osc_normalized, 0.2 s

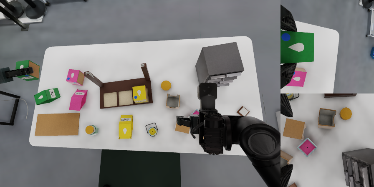R 380 -315 168, 25 0 -97, 0 -100 0, 95. L 563 430 233, 50 6 -87, 13 -99 1, 62. Camera 305 -201 861, 24 16 -96, 4 -99 -15

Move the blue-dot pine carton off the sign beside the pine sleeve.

[0.000, 0.000, 0.000, 0.000, 0.000, 0.000, -1.00, 0.072, -0.007, -0.131, 0.000, -0.001, 0.001, -0.17]
